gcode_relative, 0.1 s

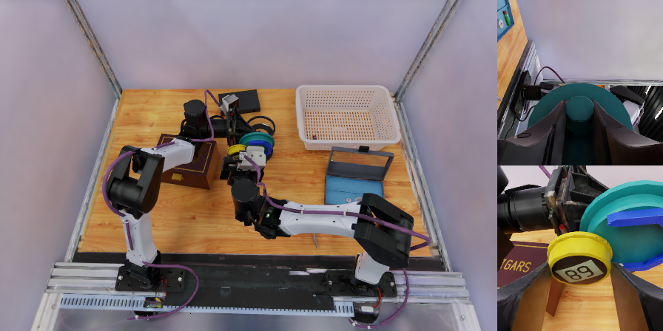R 289 48 241, 99 11 -2, 10 -98 -20, 58. L 358 -3 239, 4 -100 -1, 2 0 100, 24. Camera -167 0 976, 50 3 -86, 2 -100 -2

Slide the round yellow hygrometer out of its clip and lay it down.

T1 G91 G1 X-0.3 Y-0.3 Z-0.4 A0.0 B0.0 C0.0 S17.2
T2 G91 G1 X0.0 Y0.0 Z0.3 A0.0 B0.0 C0.0 S0.0
